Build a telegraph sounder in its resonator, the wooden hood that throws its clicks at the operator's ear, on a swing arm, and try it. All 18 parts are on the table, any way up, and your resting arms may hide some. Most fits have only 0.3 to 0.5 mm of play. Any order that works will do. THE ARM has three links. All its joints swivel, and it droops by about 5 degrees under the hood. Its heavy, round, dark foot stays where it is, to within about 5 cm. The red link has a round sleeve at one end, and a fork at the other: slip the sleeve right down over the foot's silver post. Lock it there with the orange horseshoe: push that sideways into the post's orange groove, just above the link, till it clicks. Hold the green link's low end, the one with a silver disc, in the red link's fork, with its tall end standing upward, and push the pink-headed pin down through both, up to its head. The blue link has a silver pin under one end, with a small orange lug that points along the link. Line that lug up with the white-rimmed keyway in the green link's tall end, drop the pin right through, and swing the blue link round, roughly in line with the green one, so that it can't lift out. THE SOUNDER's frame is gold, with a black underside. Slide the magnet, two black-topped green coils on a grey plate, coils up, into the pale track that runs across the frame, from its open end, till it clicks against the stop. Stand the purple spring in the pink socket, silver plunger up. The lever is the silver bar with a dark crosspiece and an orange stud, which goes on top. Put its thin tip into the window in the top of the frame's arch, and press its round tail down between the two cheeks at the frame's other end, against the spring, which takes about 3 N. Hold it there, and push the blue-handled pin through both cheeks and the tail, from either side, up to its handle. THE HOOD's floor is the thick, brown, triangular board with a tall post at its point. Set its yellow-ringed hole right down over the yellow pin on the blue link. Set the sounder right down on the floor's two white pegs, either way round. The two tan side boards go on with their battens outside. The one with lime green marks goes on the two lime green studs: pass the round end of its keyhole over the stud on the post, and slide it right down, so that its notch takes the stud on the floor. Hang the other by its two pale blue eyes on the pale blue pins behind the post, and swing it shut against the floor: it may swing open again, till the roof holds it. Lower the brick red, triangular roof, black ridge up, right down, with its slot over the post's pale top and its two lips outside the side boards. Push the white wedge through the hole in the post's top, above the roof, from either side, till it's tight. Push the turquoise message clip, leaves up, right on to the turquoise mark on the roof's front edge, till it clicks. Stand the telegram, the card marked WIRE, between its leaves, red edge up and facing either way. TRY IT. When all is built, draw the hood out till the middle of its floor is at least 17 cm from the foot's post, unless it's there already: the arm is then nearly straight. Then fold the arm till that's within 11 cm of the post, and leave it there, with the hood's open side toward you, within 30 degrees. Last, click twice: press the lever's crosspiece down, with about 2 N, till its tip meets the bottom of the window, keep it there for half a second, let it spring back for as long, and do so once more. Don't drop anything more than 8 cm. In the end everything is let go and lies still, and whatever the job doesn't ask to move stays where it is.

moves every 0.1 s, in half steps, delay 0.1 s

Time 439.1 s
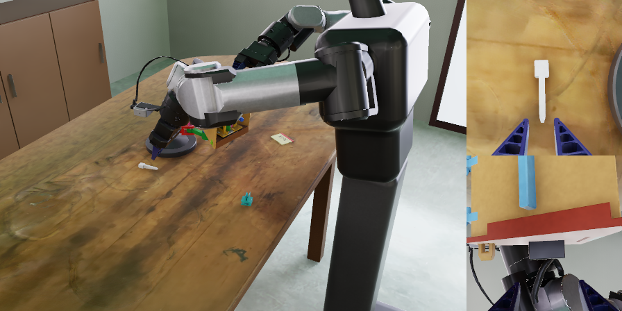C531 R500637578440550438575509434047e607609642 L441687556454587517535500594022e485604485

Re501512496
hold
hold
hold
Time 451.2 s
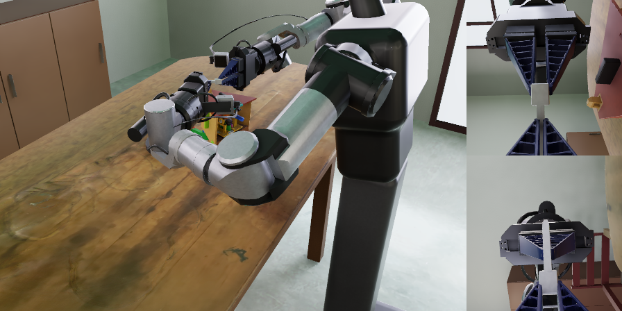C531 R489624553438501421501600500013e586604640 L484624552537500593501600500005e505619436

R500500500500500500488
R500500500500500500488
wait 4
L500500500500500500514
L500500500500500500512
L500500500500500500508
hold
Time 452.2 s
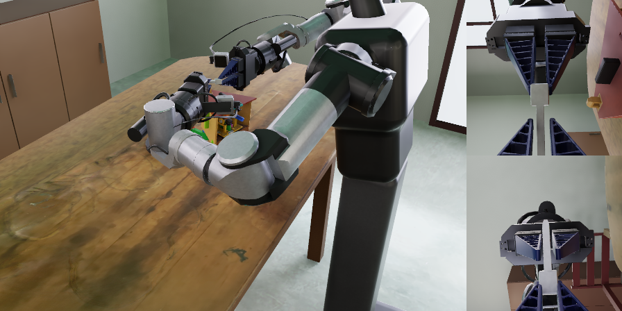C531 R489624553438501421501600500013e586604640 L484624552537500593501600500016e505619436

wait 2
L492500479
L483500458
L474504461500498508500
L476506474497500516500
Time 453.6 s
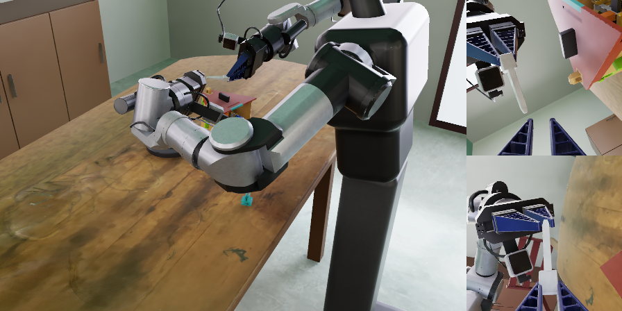C531 R495626562437521425482590541013e593587643 L480627551538526589451587496017e500613439

R505510531533494514490 L498502520496512534500e482496524
R504510530533494514490 L499500523498512535500
R504512530534492512490 L499502523496514534500
R504512528534490512490 L502502521497516532500
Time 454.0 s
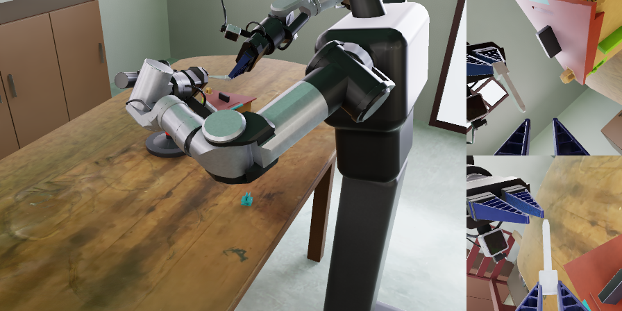C531 R496628569438533429471574560013e595580643 L480629555538539584430572499020e496611444

R501514532534490512490 L498502520497516532500
R499514531532490512490 L498504520495516532500
R497514532532490512490 L499502523497518532500
R497514532533488510490 L499502523497520532500
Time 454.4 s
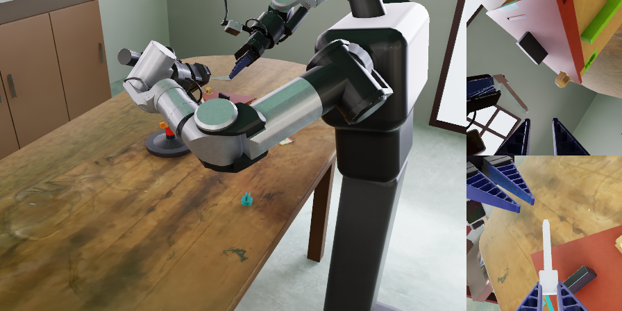C531 R495631575440545434459554574013e595574642 L479630559537550578415553507020e492608451

R499514533533488510490 L498502520495520532505
R497514530533486510490 L498502520495520530505
R498516529533484510490 L499502523495522530500
R497514530531484509490 L499502523495522530500
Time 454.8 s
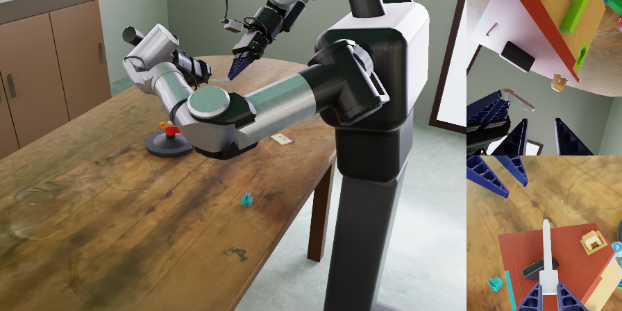C531 R495634581443556440448532579013e594570641 L479631563536562570407533519024e488605459

R497514530531484507490 L498502522496522528500
R497514530531484507490 L498504520494524527500
R498514529531482507490 L498502520494524527500
R497516530531480507490 L498500520495524525500
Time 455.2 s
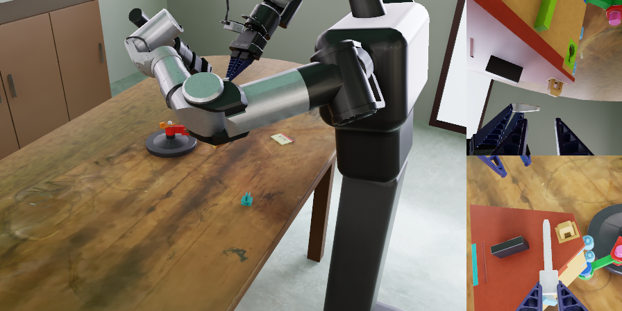C531 R495637588446566447437510577013e592567639 L479632568533572561407514535024e485602468

R497516530529480507490 L498504520493526525505
R498516529527480506490 L498504520493524523505
R499510516518488503490 L498500514496514513500
R493510504508494500490 L499500510497514510500
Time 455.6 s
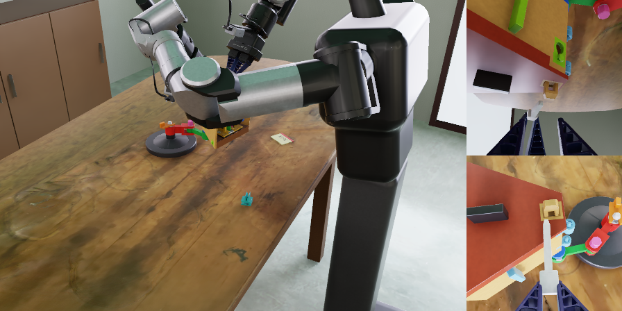C531 R494640593449573454427493568013e589566638 L479633571531579553413502548028e484598477

R490512497506496500490 L499502510497516512500
R490514499506496500490 L498500512497514512500
R490512499e487512500 L497500510497512512500
R494506500e495512503 L499502510497514512500
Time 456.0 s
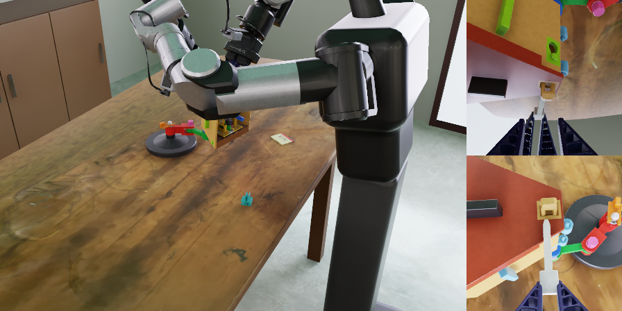C531 R492642593451574455425490566013e587567638 L478633573530583548418496558029e484596484

L498502512496518513500
L498502514494518513500
L500500508496510507500
hold
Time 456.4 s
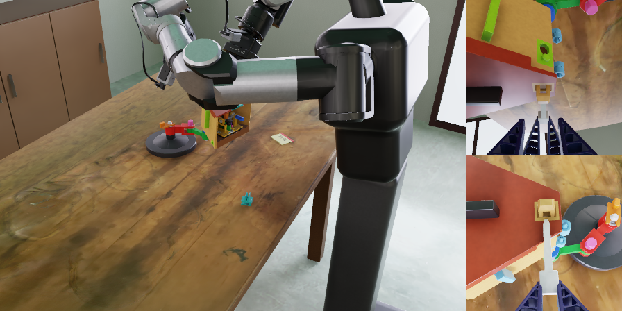C531 R492643593451574455425491566013e586568638 L478634575528586542426492567029e485593489

hold
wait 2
L503514509
L510526515499498502500
L512524514
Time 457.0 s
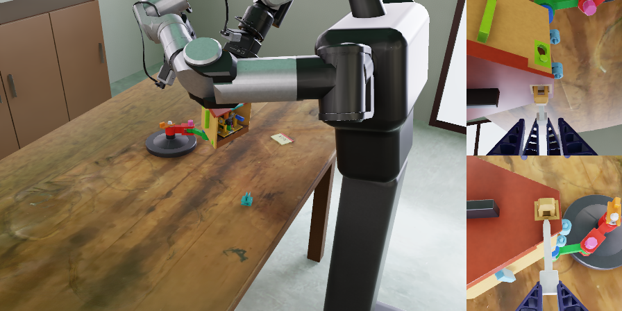C531 R492643593451574455425491566013e586568638 L479636577527587542425492566029e485594490

L511520512
L507518511
L508518509
L506514508499498502500
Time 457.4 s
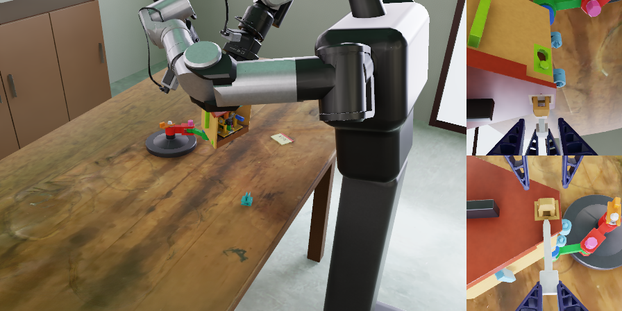C531 R492643593451574455425491566013e586568638 L480640579527587542425491566029e485596491

L506512508
L506512508
L506514508
L505512506
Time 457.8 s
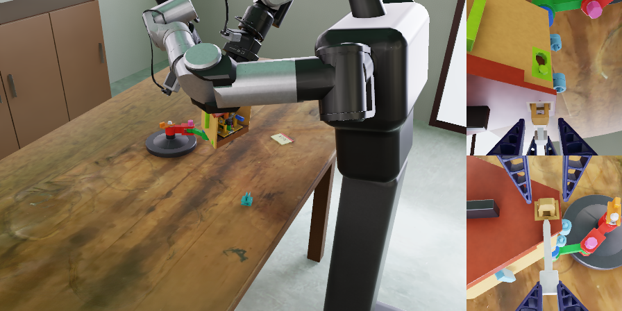C531 R492643593451574455425491566013e586568638 L481642580526587541425491566029e485597491

L503506503
hold
L502502501502500499472
L502502501502500499472
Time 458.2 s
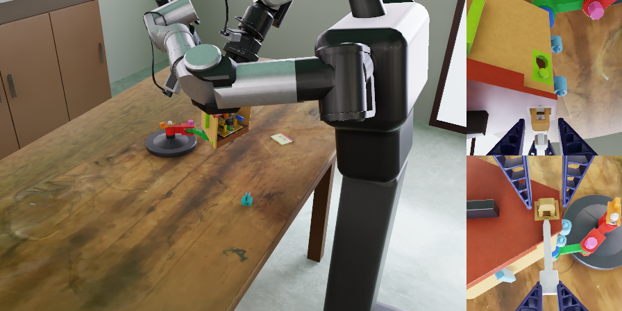C531 R492643593451574455425491566013e586568638 L481643580526587542425491566016e485597491

L500500500500500500485
L500498500500500500487
L500498500500500500487
L500500500500500500487
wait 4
R497500495501500502507
R492500491501500504500
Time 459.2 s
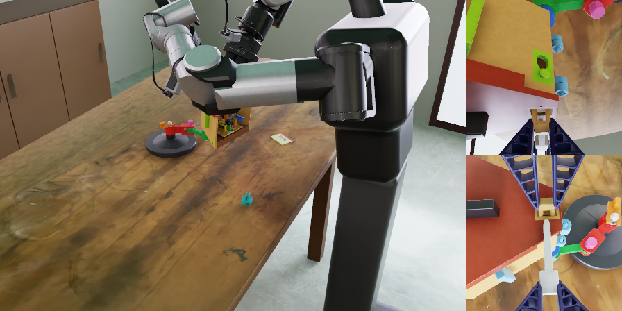C531 R491643593450574455426490566013e586568638 L481643580526587542425491566014e485598491

R494500492
R494502492
R491502489
R492500491
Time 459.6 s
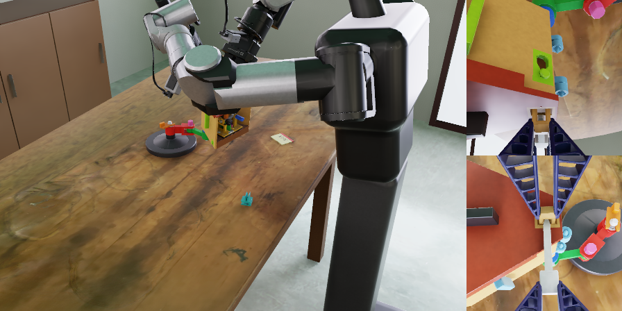C531 R490643591449574455426489566014e585568638 L481643580526587542425491566014e485598491

R493500494
R492500491
R494500492
R494502492
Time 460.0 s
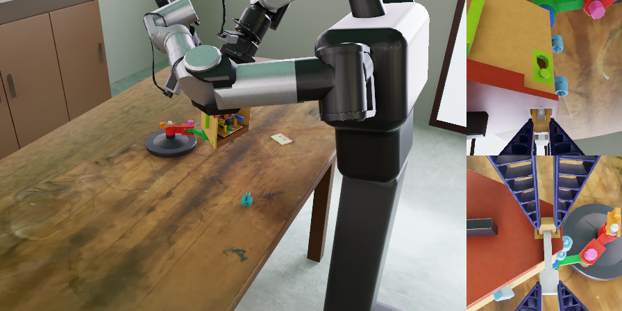C531 R488643589449574455426489566014e583568637 L481643580526587542425491566014e485598491

R490502491
R494502492
R493500494
R492500491
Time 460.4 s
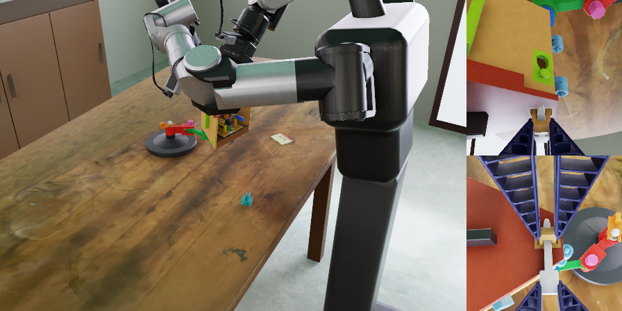C531 R487643587449574455426489566014e581567636 L481643580526587542425491566014e485598491

R494502492
R495502494
R493500494
R500500500
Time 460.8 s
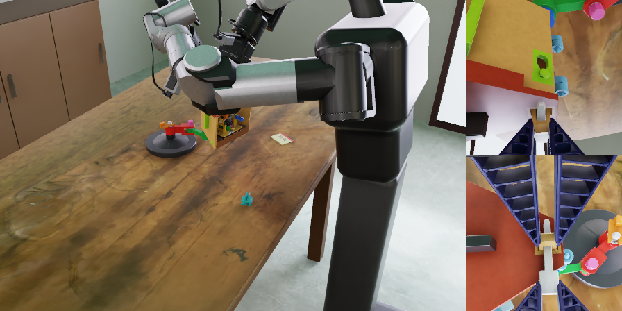C531 R486643586450574455426489566014e580567636 L481643580526587542425491565014e485598491

R500500500 L503498503
L503498503
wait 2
R497500497500500500490
R495500494
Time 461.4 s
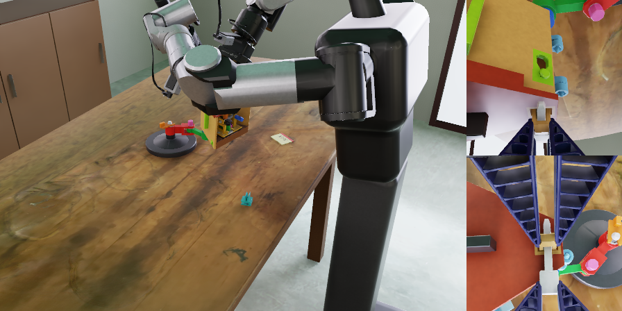C531 R486643586450574455426489566014e580567636 L481643580526587542425491565014e485598491

R494500492
R493500489 L503498503
R491500487 L505498504
R500500500 L507498504
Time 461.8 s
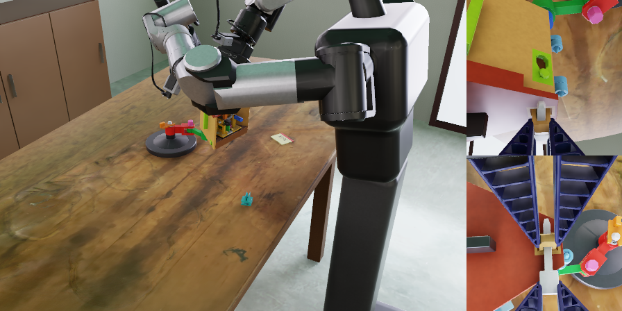C531 R485643586450574456426489566013e579567635 L480644580525588541424491565014e485598491

R500500500500500500490 L509498505
L507498504
L508498502
L508498502
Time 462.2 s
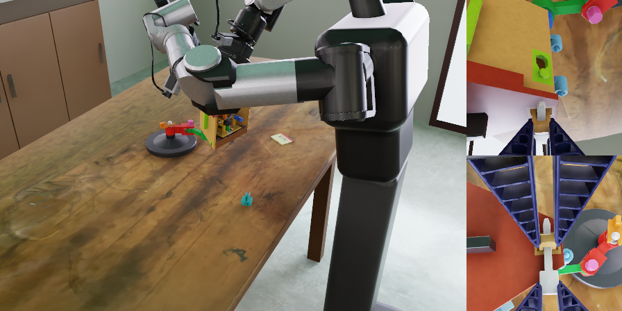C531 R485643586450574456426490567013e579567635 L480644580525587542425491565014e485598491

L508498502
L502498501
L498500499500500500490
R499500498500500500514 L500500500500500500514
R499500498500500500513 L500500500500500500513
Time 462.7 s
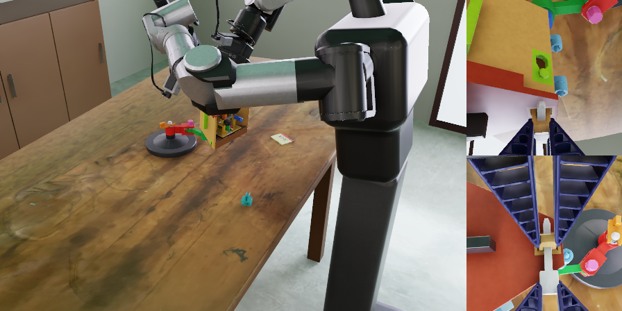C531 R485643586450575456426490567015e579567635 L480644580525587542425491565016e485598491

R499500498500500500509 L498500499500500500510
L497502497
L497502497
L497502497
R513480512 L493482488
R527460523 L489460480500502500500
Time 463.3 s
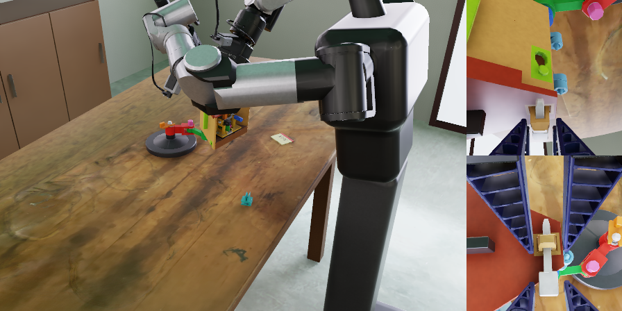C531 R486642587450575456426490567025e580566635 L481643579526587542425491565026e485597490

R529450528 L485450475
R530452526 L482454470
R519472514 L496480451497508503500
R506490502 L511504436496516507500
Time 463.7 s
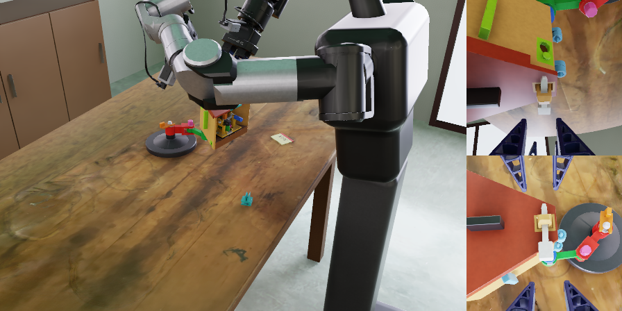C531 R491634592450574456427490567025e587564637 L479634573526587541427490568026e484594486

L517516436496518507500
L519520437496520507500
L521524435495522509500
L522526433493522508500
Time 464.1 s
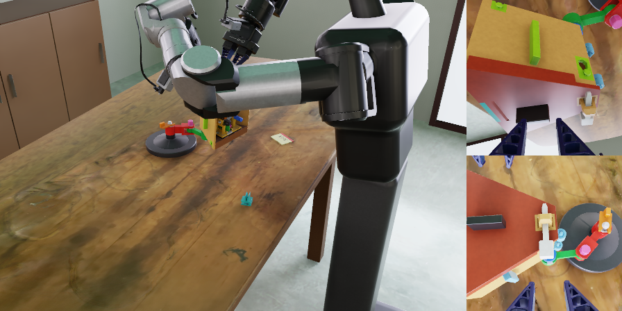C531 R491634592450575456426490567025e588564637 L482638559526590534439488578026e484594477

L522526433493524508506e502488451
L522526433496524507506e505486449
L520526433494522507500
L522528433494524507500
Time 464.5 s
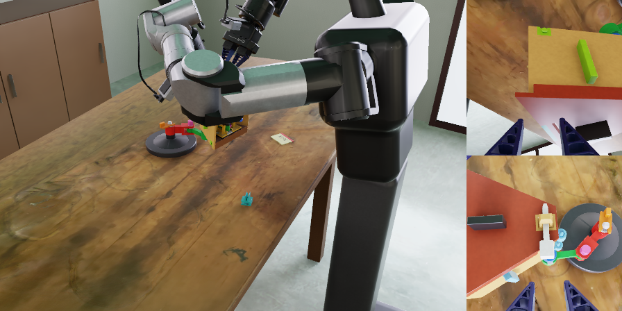C531 R491634592450575456426490567025e588564637 L487643546527593527454488588031e485593467

L522528433494524507500
L522526433494524507500
L523528436494524505500
L523532436494524505500e512486460
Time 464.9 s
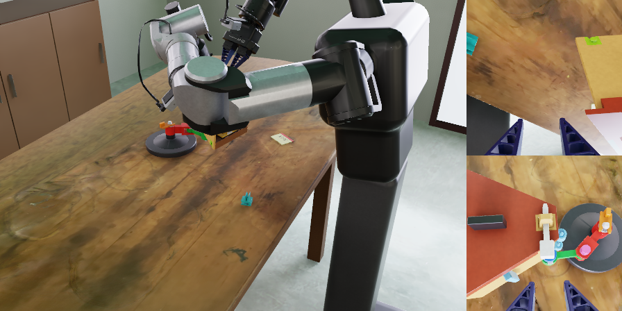C531 R491634592450575456426490567025e588564637 L491648533526595518471490595031e487593459

L523534436493524504500e513484462
L525544445493524504506
L526554455495524503506
L525556457493524502500
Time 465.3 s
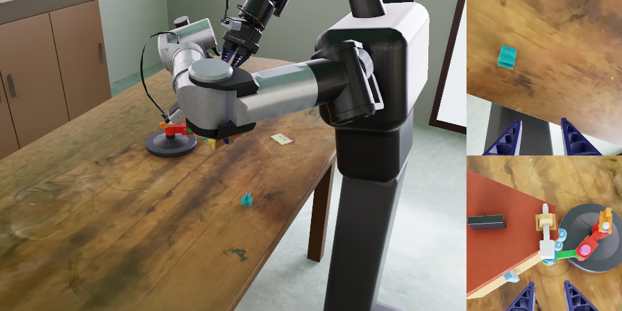C531 R491634592450575456426490567025e588564637 L496657522526596510489493599036e488593453

L522560469493524502500
L520566481494524500500
L522564488494522498500
L515540492496514499500
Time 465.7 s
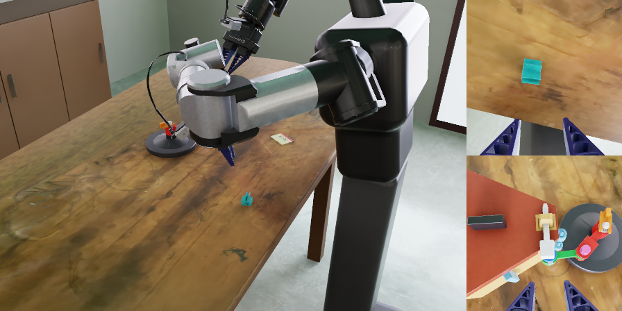C531 R491634592450575456426490567025e588564637 L500670517526597501506497600036e489598453

L512532495498512499505
L509534497498512501505
L512534495496512499500
L507526496498510499500
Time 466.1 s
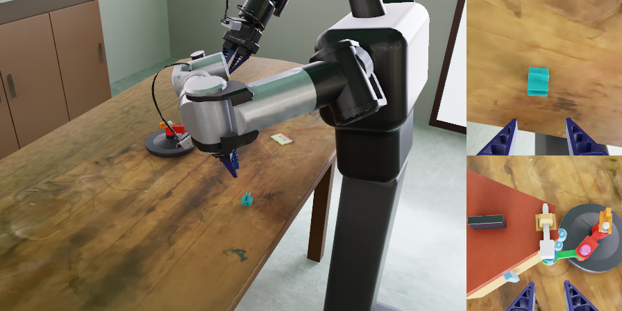C531 R491634592450575456426490567025e588564637 L502676517526597498515498599040e488601455

L506522495498506499500e498500506
L505518497498506499500e498498506
L503514497
L502514499499504502500
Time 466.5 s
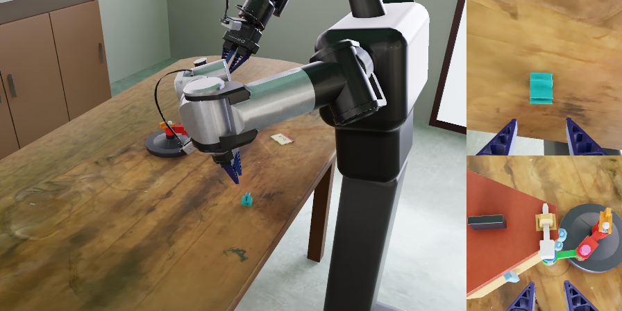C531 R491634592450575456426490567025e588564637 L503680516526597496519499598040e488602457

L505516497498506499500
L507516498498506499500
L501510496
L501502496
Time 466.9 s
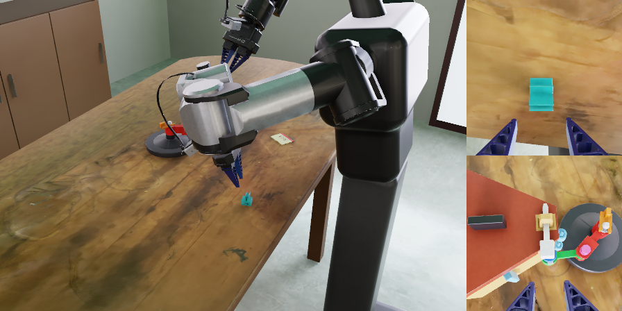C531 R491634592450575456426490567025e588564637 L503682516525597494522500598040e488603458

hold
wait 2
L501502496511512497500
L503502497522522496500
L504500495526522497500
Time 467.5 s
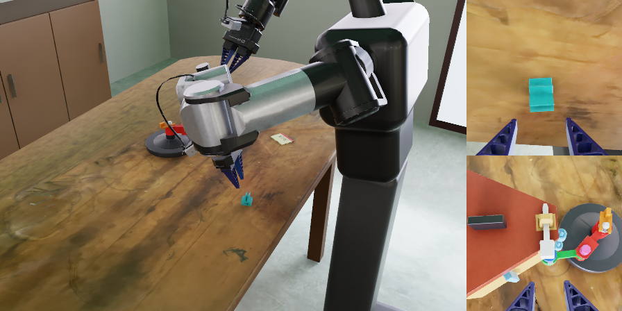C531 R491634592450575456426490567025e588564637 L504683516526597500531492595040e489603454

L506500495527524500500
L504500493527526502500
L504500493524526503500
L504500495524524505496
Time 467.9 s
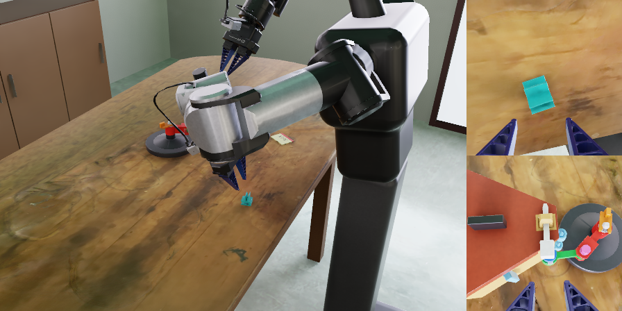C531 R491634592450575456426490567025e588564637 L504682515526595514548474584040e493600445

L504500495525526507500
L504500493522526509500
L504500493522526511500
L504500495521526513500
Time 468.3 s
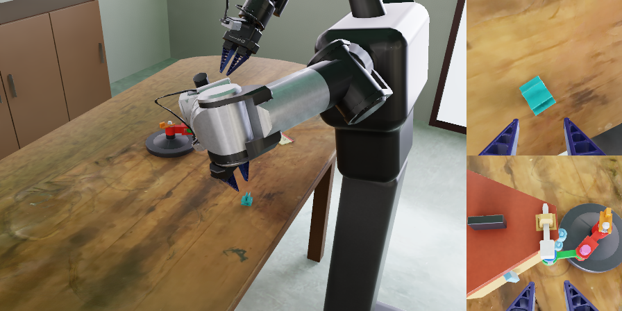C531 R491634592450575456426490567025e588564637 L505682514524594526566465567037e497597437

L504500493519526514500
L504500493519528514500
L504500493516528515500
L504500493516528515495
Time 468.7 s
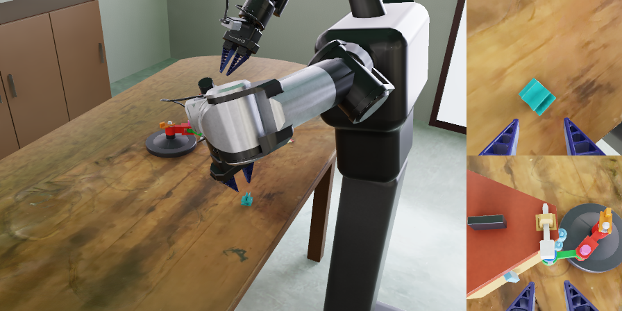C531 R491634592450575456426490567025e588564637 L505682513520592534581465546037e501592432

L504500495516528515495
L502502492514528517500
L504500493513528519500
L506500493511528518500
